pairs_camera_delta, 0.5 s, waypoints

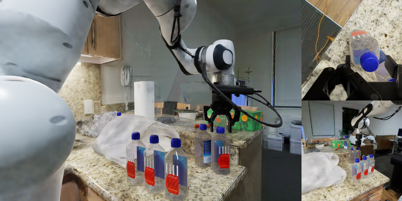R 280 119 658, 0 100 3, -99 -1 12, 61. Camera 209, -2 -100 -5

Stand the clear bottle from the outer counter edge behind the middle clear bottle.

position x=+0 y=+4 z=+0 rotation rx=+1.2 ry=-0.4 rz=-0.9 grip=-52
